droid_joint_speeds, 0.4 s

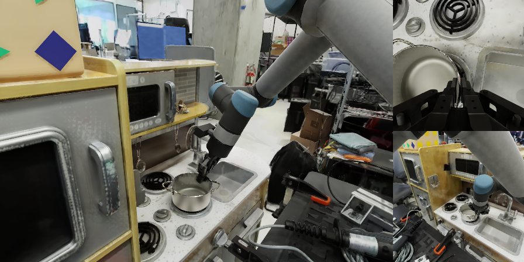R joints -209 -34 76 36 70 -217, 622 -92 143, 33 21 -92, 20 -97 -15, 6. Camera 229 398 548, 61 -71 -36, -75 -66 4

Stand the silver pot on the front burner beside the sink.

[0.00, 0.00, 0.00, 0.01, 0.00, 0.00, 0.65]
